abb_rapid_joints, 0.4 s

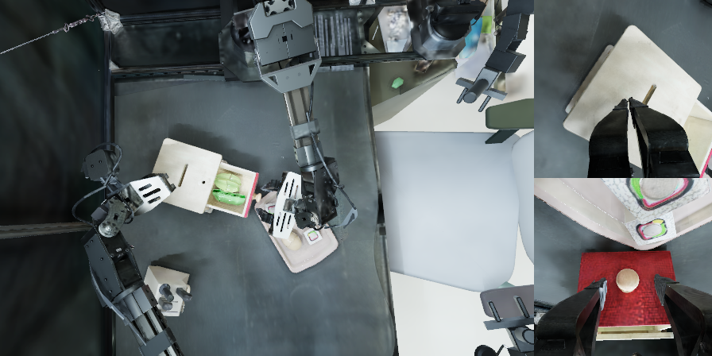R joints 12 34 -8 -27 84 -50, 8 -38 63, 51 -19 -84, 33 95 -2, 44. L joints 31 37 -32 -27 61 16, 235 -98 151, -14 -54 -83, -90 -28 34, 0. Camera -1 -1 810, -1 -12 -99, -100 7 0
T_ROB_R: MoveAbsJ [12.0,33.6,-8.0,-27.0,84.0,-50.2], vmax, fine, tool0;
T_ROB_R: g_MoveTo 44.4;
T_ROB_L: MoveAbsJ [31.3,37.5,-32.1,-27.0,61.4,15.8], vmax, fine, tool0;
T_ROB_L: g_MoveTo 0.0;

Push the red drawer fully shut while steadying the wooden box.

T_ROB_R: MoveAbsJ [12.0,33.6,-7.9,-27.1,84.0,-50.2], vmax, fine, tool0;
T_ROB_R: g_MoveTo 44.5;
T_ROB_L: MoveAbsJ [31.1,37.6,-29.1,-27.7,58.4,17.2], vmax, fine, tool0;
